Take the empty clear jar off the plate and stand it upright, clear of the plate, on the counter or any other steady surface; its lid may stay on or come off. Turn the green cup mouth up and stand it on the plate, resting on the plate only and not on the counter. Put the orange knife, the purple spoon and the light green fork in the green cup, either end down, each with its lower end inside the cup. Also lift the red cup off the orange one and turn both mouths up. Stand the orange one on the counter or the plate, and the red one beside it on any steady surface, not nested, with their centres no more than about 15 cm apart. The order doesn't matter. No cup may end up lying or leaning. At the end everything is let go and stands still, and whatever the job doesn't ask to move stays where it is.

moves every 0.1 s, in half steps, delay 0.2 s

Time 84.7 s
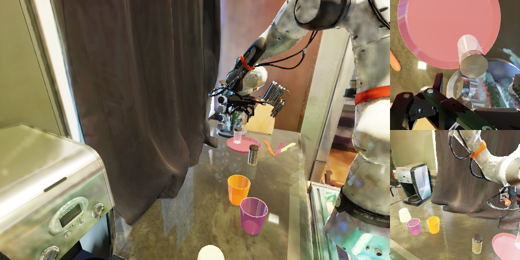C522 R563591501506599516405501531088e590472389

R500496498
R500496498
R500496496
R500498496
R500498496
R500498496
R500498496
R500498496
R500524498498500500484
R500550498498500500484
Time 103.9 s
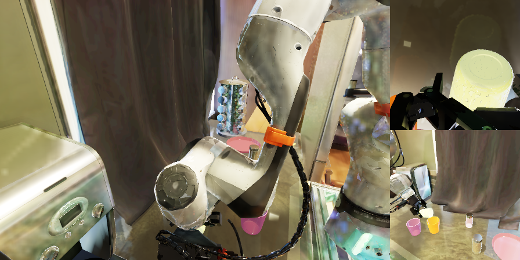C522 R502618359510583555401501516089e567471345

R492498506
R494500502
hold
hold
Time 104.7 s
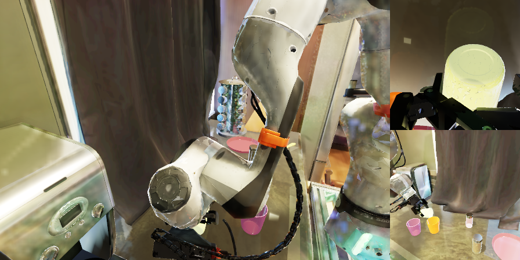C522 R499618361510583555402500518089e567471346

R518462501431498512500
R522462501433496512500
R522470495441496513500
R521478491447496513500
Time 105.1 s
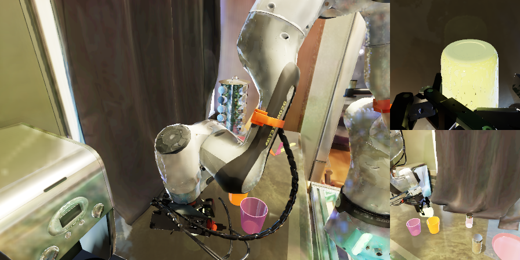C522 R498616362507596526402502519089e572468352

R517484491453496514500
R514486495457496514500
R512486499459496514500
R510486503459498514500
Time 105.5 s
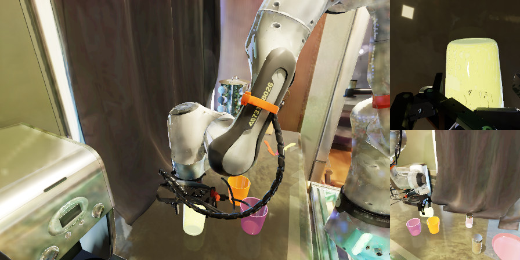C522 R499615360504600500402504518089e577466356

R510486507457498514500
R510488509455498514500
R510490509447498513500
R506490506439498515500
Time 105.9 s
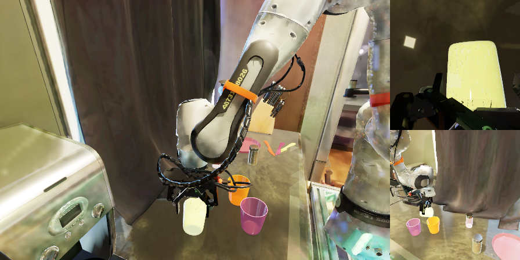C522 R500615360499597478402503517089e578466360

R496492508431500516500
R489496509427502518500
R483502509425502520500e461552596
R481508509425502520500e454568608
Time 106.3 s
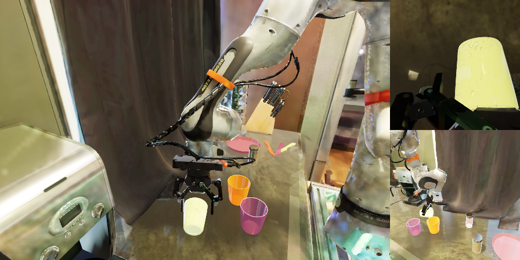C522 R503613360495585448401504516089e577468368

R479512509433504518500
R479516511443504517500
R479512511463504512500
R481508509479504509500
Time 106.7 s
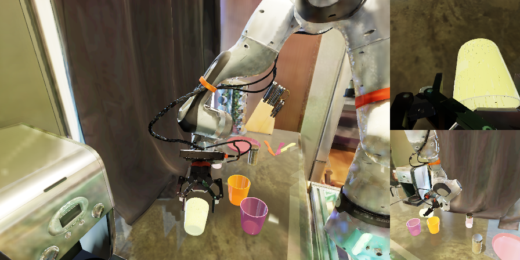C522 R503614360491562422401503514089e573475380

R482500507490504507500
R486492505496504506500
R488488507498506506500
R490490507500506506500
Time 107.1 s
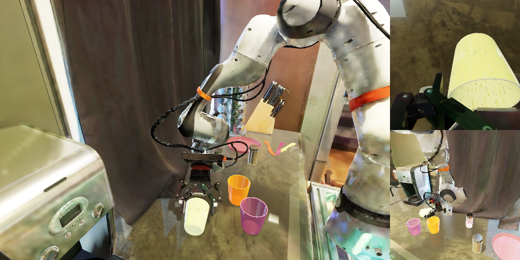C522 R502617360490554417401503514089e570481387

R496492508500504504500
R500494506
R504496506
R504496504
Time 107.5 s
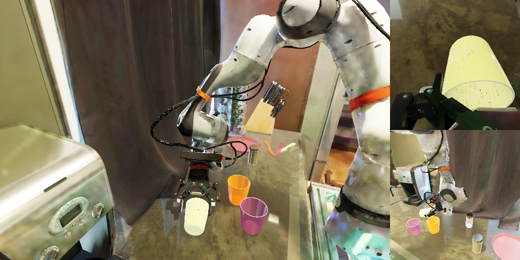C522 R500616360487553416401501516089e570481387

R504496502
R504496500
R504498498
R506500498
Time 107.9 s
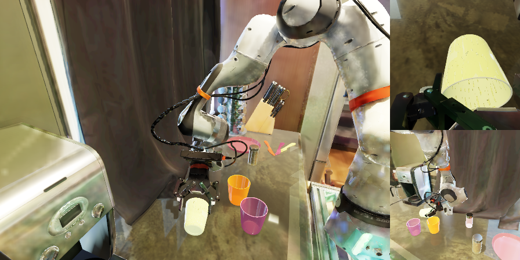C522 R500615361487554417401500516089e570481387

R506502498
R506502498
R504502498
hold
hold
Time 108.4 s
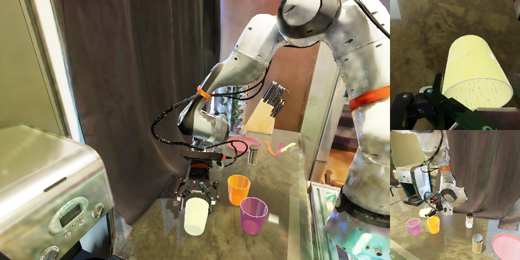C522 R500615361487553416401501516089e570481387

hold
hold
R500500500502500500460
R500500500502500500460
R500500500502500500460
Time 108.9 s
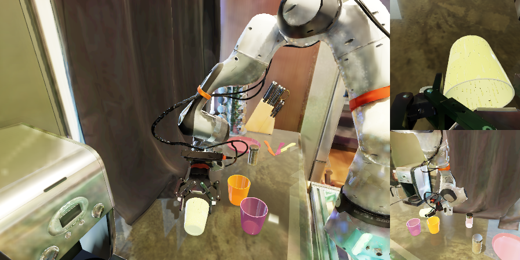C522 R500615361487553417401501516086e570481387

R500502500500500500460
R500502500500500500460
R500502500500500500460
hold
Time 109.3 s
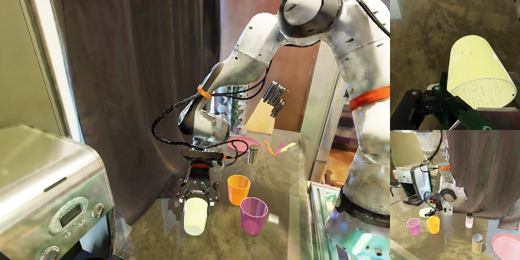C522 R500615361487554417401501516076e571480386

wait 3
R498484502512500499490
R498464502524500495490
R511438523534500494490
R526416539540498492490
R550402571545494490490
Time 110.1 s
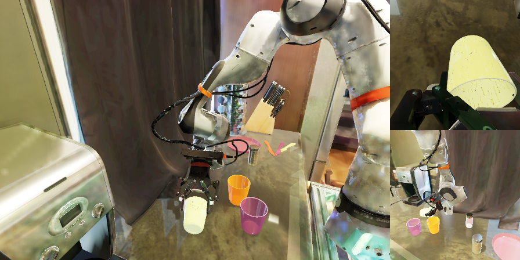C522 R500613362486559420401499517076e574477382

R569398598545494488490
R580400618543494488490
R586400623541494488490
R589410627539494488490
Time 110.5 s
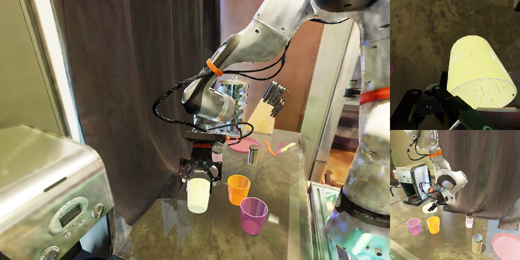C522 R505599375490575434401498513076e584467372

R589420629539494490490
R591444633541494490490
R593464637543494490490
R593482641543494488490
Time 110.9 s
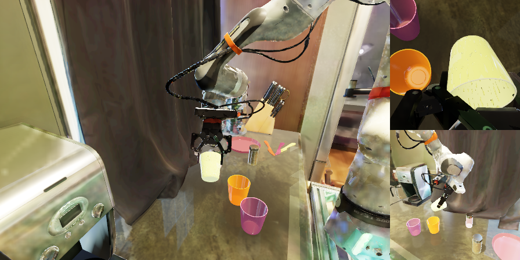C522 R515588393493586449401498510076e594461364

R588496647545492490490
R586502649544492492490
R584504651546490494490
R584502651546488496490
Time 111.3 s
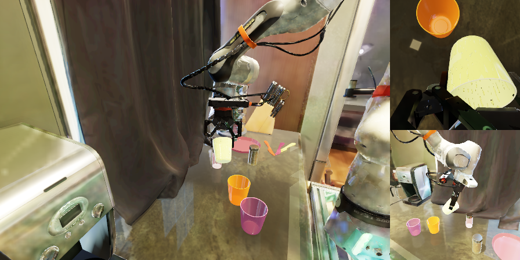C522 R530585418498596471400500507076e600459360

R584500651546488496490
R584498651546488496490
R584498651544488496490
R582504651544486496490
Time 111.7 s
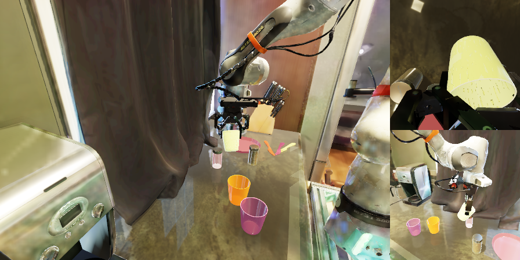C522 R542585440499600494400499504076e602459361

R582514651544486496490
R578536650544486496490
R574556648542486498490
R567574640538486498490
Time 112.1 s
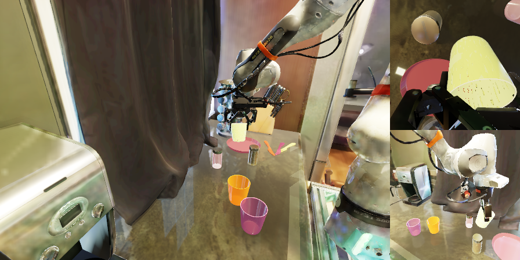C522 R555585463499598517400499500076e603459365

R561584633534488498490
R546582615528490497490
R535578600524492499490
R514572577516494499490
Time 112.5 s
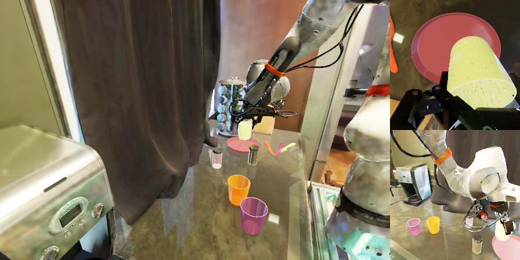C522 R567594480498593536400499495076e602463375

R499568556510496499490
R486562539506496498490
R480556529
R483546523
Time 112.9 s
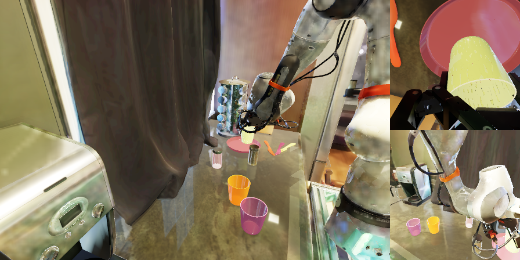C522 R571603487496591542400499494076e598468385

R487540521
R489528521
R489518521
R489512519
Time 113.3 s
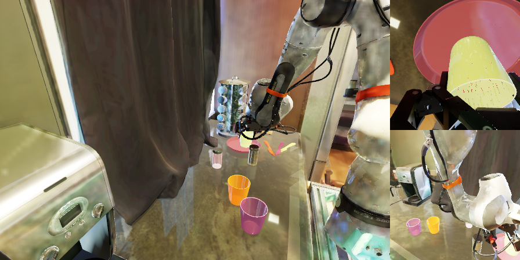C522 R570608487496591542400499493076e595470389

R489510519
R489510517
R491510518
R491510516
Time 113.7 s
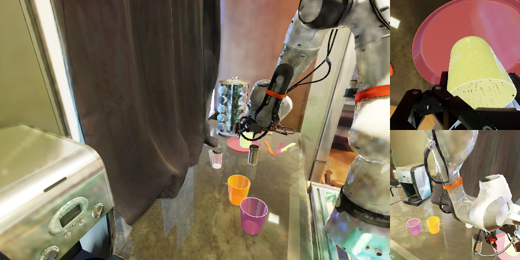C522 R570608488496591542400499493076e594471390

R495510512
R498506506
R500506500
R500506496
